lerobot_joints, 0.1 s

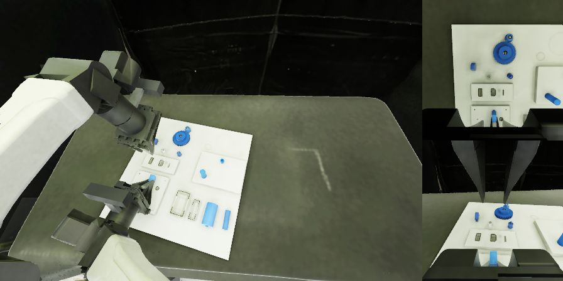R joints 67 143 109 -21 72 52, 349 186 35, 95 -21 -25, -21 -98 2, 10. L joints -11 120 117 -73 1 4, 409 173 131, 23 -6 -97, -26 -97 0, 30. Camera 189 -28 543, 51 5 -86, 1 -100 -5
{"right_j1.pos": 67.1, "right_j2.pos": 143.0, "right_j3.pos": 109.3, "right_j4.pos": -20.9, "right_j5.pos": 72.2, "right_j6.pos": 52.1, "right_grip.pos": 13, "left_j1.pos": -10.8, "left_j2.pos": 120.4, "left_j3.pos": 116.8, "left_j4.pos": -72.8, "left_j5.pos": 1.1, "left_j6.pos": 4.3, "left_grip.pos": 41}

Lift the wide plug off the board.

{"right_j1.pos": 66.9, "right_j2.pos": 140.4, "right_j3.pos": 113.0, "right_j4.pos": -27.1, "right_j5.pos": 71.6, "right_j6.pos": 53.1, "right_grip.pos": 0, "left_j1.pos": -10.8, "left_j2.pos": 120.4, "left_j3.pos": 116.8, "left_j4.pos": -72.8, "left_j5.pos": 1.1, "left_j6.pos": 4.3, "left_grip.pos": 41}
